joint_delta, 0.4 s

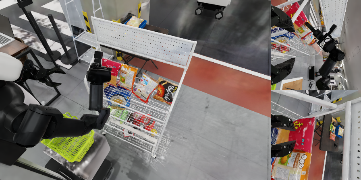R joints -36 -10 16 -105 -55 77 -39, 619 -71 234, 76 20 -61, 26 -97 0, 32. L joints 21 23 13 -136 14 21 -63, 353 97 284, 40 -90 -18, -91 -38 -14, 82. Camera -28 -662 1043, 54 29 -79, 47 -88 0

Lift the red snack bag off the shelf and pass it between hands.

R380490589675506402553478 L500500500500500500500499
